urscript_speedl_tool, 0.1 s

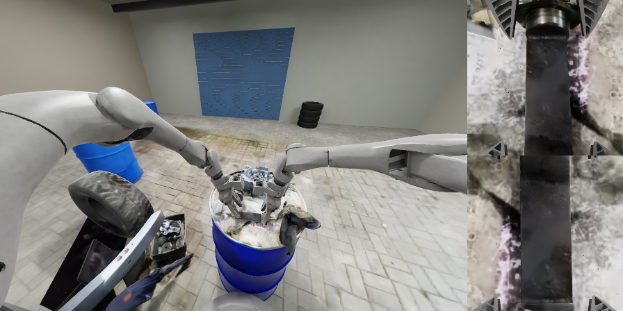R 153 623 438, -17 98 2, 17 0 99, 63. L 29 611 460, 42 91 -7, -18 0 -98, 60. Base. Camera 669, 0 51 86, 100 0 0

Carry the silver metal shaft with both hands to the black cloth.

speedl(in_tool([0.008, 0.016, 0.022, -0.06, 0.03, -0.06]), a=5) # right
rq_move(119) # right
speedl(in_tool([0.001, 0.000, 0.061, 0.00, 0.00, 0.00]), a=5) # left
rq_move(124) # left
set_base([0.000, 0.000, 0.00])
